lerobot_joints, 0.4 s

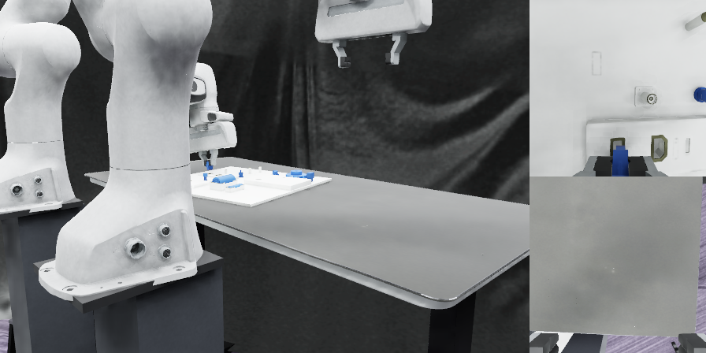R joints -9 -32 -12 -154 -8 123 29, 335 -386 300, 0 0 -100, 0 -100 0, 78. L joints 20 23 -20 -142 -9 160 44, 463 227 49, -4 -18 -98, 18 -97 17, 9. Camera -312 -802 235, 69 70 -18, 72 -70 0
{"right_j1.pos": -9.3, "right_j2.pos": -32.2, "right_j3.pos": -12.2, "right_j4.pos": -154.5, "right_j5.pos": -7.9, "right_j6.pos": 122.8, "right_j7.pos": 29.2, "right_grip.pos": 100, "left_j1.pos": 20.3, "left_j2.pos": 22.6, "left_j3.pos": -20.2, "left_j4.pos": -141.6, "left_j5.pos": -8.5, "left_j6.pos": 160.2, "left_j7.pos": 44.5, "left_grip.pos": 12}

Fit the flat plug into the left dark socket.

{"right_j1.pos": -9.3, "right_j2.pos": -32.2, "right_j3.pos": -12.2, "right_j4.pos": -154.5, "right_j5.pos": -7.9, "right_j6.pos": 122.8, "right_j7.pos": 29.2, "right_grip.pos": 100, "left_j1.pos": 20.6, "left_j2.pos": 23.5, "left_j3.pos": -20.7, "left_j4.pos": -142.2, "left_j5.pos": -11.3, "left_j6.pos": 162.0, "left_j7.pos": 47.2, "left_grip.pos": 0}
